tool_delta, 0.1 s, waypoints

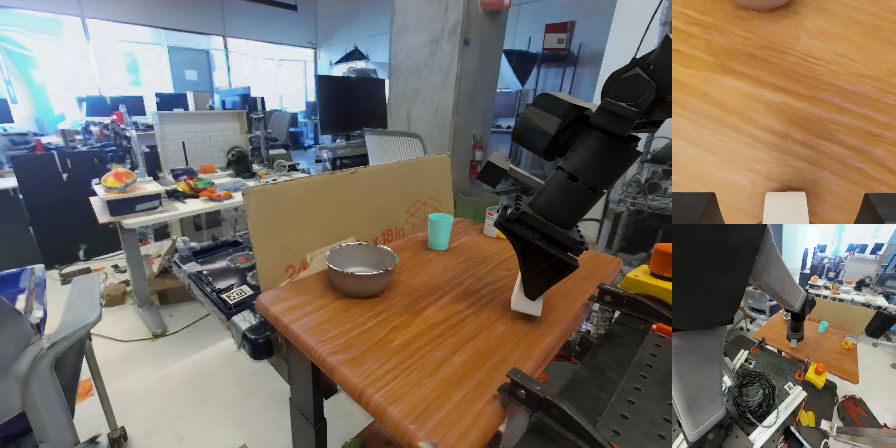R 263 226 384, -37 90 21, 48 -1 88, 28. Camera 274, 0 33 94, 100 1 0

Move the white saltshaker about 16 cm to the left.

R495496512502498501472
